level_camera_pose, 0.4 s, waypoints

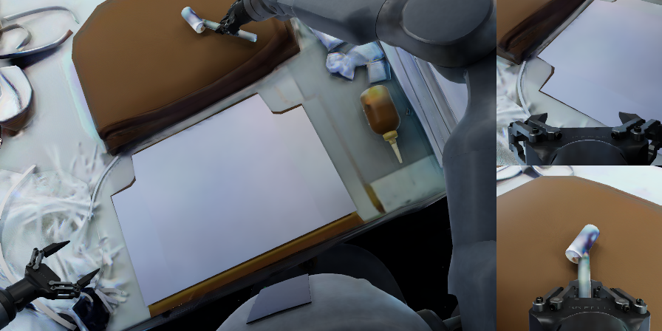R -231 804 572, -66 71 25, 42 7 91, 17. L -531 780 3, 38 76 52, 81 0 -59, 103. Camera 897, -18 95 24, 98 19 0
R442701393434571525542507591017 L367695251538576552581500441103

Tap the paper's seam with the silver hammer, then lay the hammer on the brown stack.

R442701394435571525542506591000 L367695251538577552581500441103
